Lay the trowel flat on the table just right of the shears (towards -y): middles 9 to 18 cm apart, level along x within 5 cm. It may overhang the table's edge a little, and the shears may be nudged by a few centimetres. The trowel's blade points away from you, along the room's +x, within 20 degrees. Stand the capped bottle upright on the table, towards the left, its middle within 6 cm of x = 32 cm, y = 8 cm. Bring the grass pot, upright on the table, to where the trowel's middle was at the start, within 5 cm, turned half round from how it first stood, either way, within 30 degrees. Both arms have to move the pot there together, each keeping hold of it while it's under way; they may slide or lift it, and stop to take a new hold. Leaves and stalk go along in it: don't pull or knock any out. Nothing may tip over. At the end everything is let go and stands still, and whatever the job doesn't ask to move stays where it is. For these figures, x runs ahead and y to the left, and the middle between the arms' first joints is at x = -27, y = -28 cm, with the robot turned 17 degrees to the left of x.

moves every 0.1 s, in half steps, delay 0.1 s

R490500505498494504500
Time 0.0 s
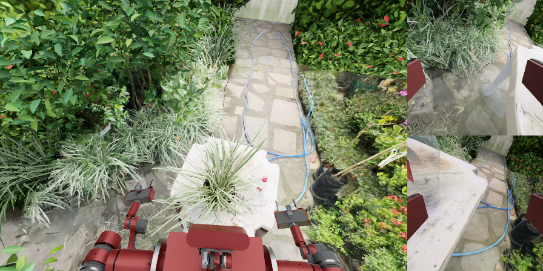C550 R620785365506535594596472505091e635786224 L411788396505537593596472506092e411798259

R479492511499488508500 L502494502
R463490520497476516500 L502494502
R448490527493468522500 L502496502
R446490530489466523500
R446490532489464523500
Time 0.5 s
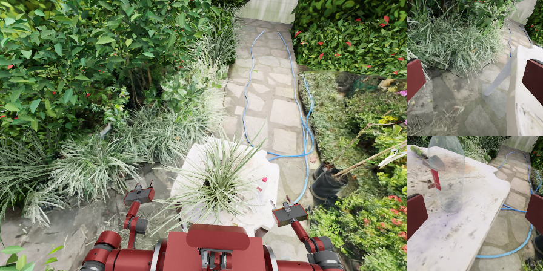C550 R611785369482539590596488525091e650783233 L411788396505537593596472506092e411798259

R459490523493474516500
R475490516495484508500
R484492507498492504500
R492492503
R494494500
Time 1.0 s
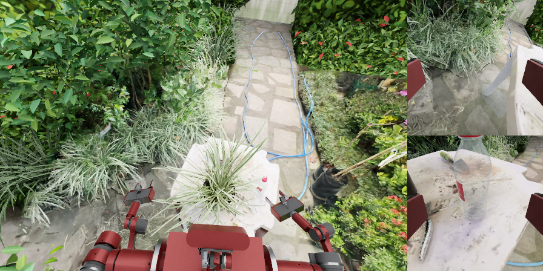C550 R605784374463542583591502540091e663779246 L411788396505537593596472506092e411798259

R496494500
R496496500
R494496500
R496496500
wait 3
R491506517
R482512531
R468518560
R457522585
R461514577
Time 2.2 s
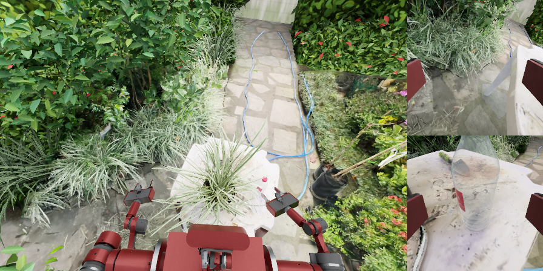C550 R599787383463542583591501541091e658785254 L411788396505537593596472506092e411798259

R470510562
R481508541
R488504525
R493502513
hold
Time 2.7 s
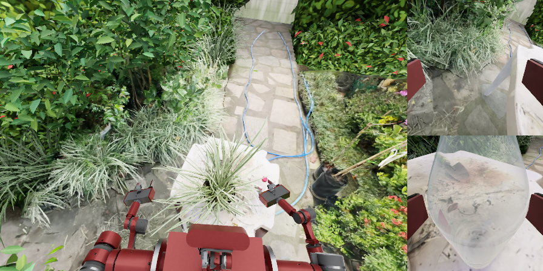C550 R593790395462542583591501541091e649790267 L411788396505537593596472506092e411798259

hold
hold
hold
R500500500500500500460
R500500500500500500460
R500500500500500500460
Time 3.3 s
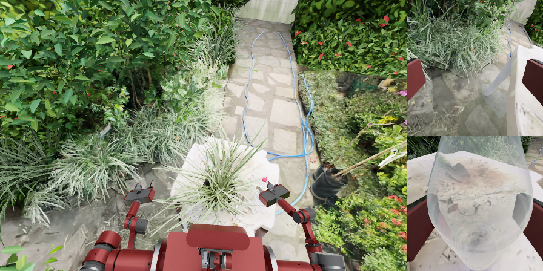C550 R593790396462541583591501541064e649790268 L411788396505537593596472506092e411798259

R500500500500500500460
R500500500500500500460
R500500500500500500460
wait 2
R496486500
R494476502500498500490
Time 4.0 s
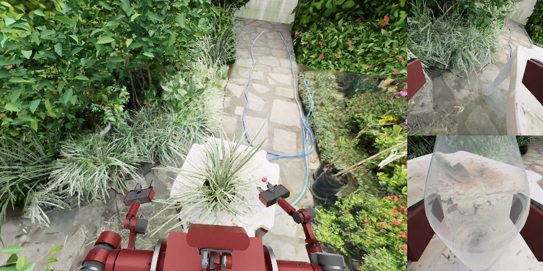C550 R593790396462542583591501541061e649790269 L411788396505537593596472506092e411798259

R473458516500492500490
R456440529500488500490
R427450551502480500490
R408474566502474500490
R401486573500472500490
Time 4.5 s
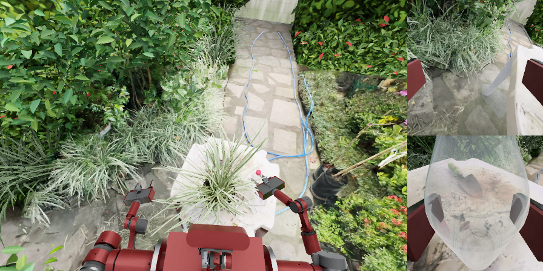C550 R581781404453543577585501552061e645789286 L411788396505537593596472506092e411798259

R399490573500470500490
R399492573500470502490
R399492575500472502490
R401494575500472500490
R399490573500470502490
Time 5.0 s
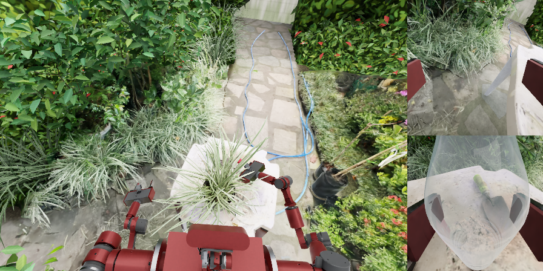C550 R554780424433543561568501574061e632782314 L411788396505537593596472506092e411798259

R399492573500472502490
R397488575500472502490
R396492569498472500490
R394492567498472500490
R385496546500478502490
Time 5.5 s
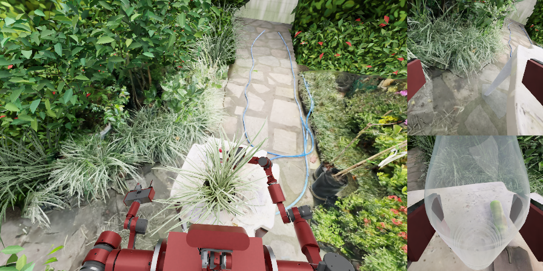C550 R527779444419543540545501589061e610767339 L411788396505537593596472506092e411798259

R373496524500484502490
R379508492500494500490
R382512468498502502490
R404530468
R424542479
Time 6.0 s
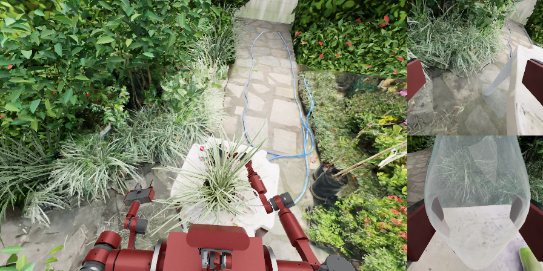C550 R495781445415542533537501593061e587754347 L411788396505537593596472506092e411798259

R455536491
R480530499
R490524505
R492520503
R496508500
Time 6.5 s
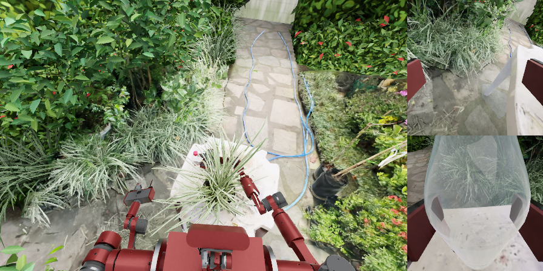C550 R487790443415542533537502593062e578752345 L411788396505537593596472506092e411798259

hold
hold
hold
R500500500500498500531
R500500502500498500531
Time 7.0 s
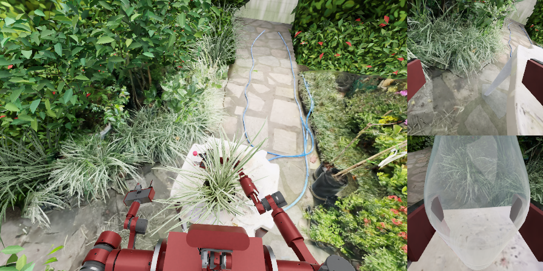C550 R487790443415541533537501593067e577751346 L411788396505537593596472506092e411798259

R500500502500500500519
hold
hold
hold
hold
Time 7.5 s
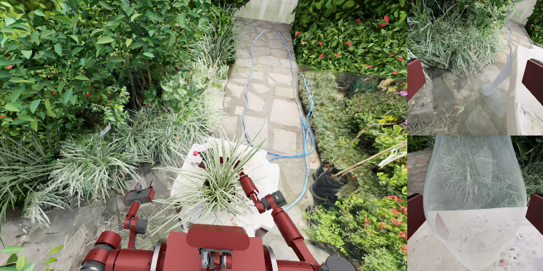C550 R486790444415541533537501593092e577750346 L411788396505537593596472506092e411798259

hold
R512496495500498498500
R523492490500496498500
R555486484500492496500
R583478483497488492500
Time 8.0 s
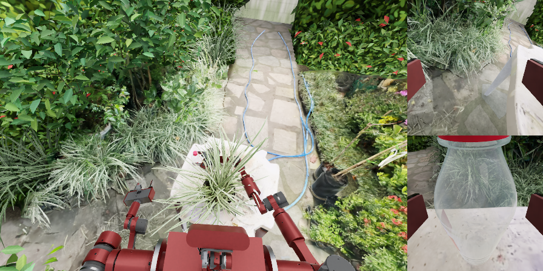C550 R490788442415542531534501594092e581752346 L411788396505537593596472506092e411798259

R610486503497494490500
R628486522497502490500
R634506523495510486500
R631526517495514482500
R631542511493518478500
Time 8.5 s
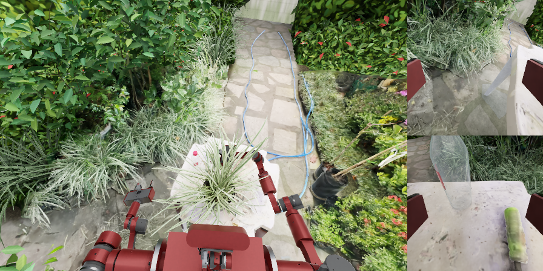C550 R521786444420552529535501594092e601757347 L411788396505537593596472506092e411798259

R627554506490520477500e553528478
R618554502490518477500e543522479
R612552503489518479500
R584538502493514484500
R556524500495508490500
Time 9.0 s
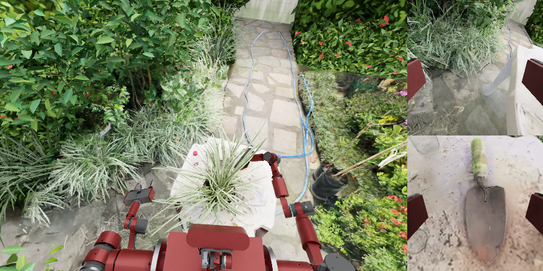C550 R552799445437569536550501586092e615762343 L411788396505537593596472506092e411798259

R526512500498504496500
R508504501
hold
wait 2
R488510507
R477522514
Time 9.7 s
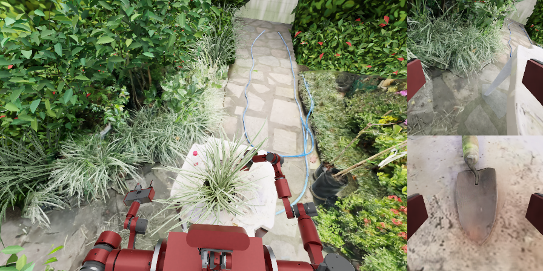C550 R557802445441572536553501585092e617762342 L411788396505537593596472506092e411798259

R457538523500500502500
R444548534502502504500
R454542525
R467532514
R481522509
